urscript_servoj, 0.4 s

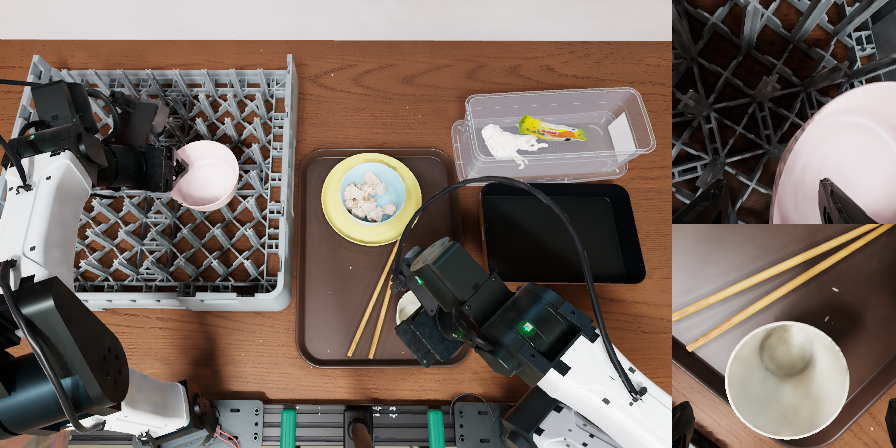R joints 44 63 48 -59 0 1, 162 -101 128, 20 19 -96, 68 -74 0, 91. L joints 18 99 76 -46 25 25, 394 305 135, 42 -29 -86, -24 -95 21, 43. Camera 63 33 793, 33 0 -94, 1 -100 0
servoj([0.7766, 1.1023, 0.8430, -1.0291, -0.0005, 0.0113]) # right
rq_move(2) # right
servoj([0.3067, 1.7336, 1.3191, -0.8113, 0.4370, 0.4312]) # left
rq_move(136) # left

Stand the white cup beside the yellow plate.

servoj([0.7770, 1.2038, 0.7072, -0.8189, -0.0037, 0.0116]) # right
rq_move(0) # right
servoj([0.3063, 1.6915, 1.4174, -0.9114, 0.4297, 0.4345]) # left
rq_move(117) # left
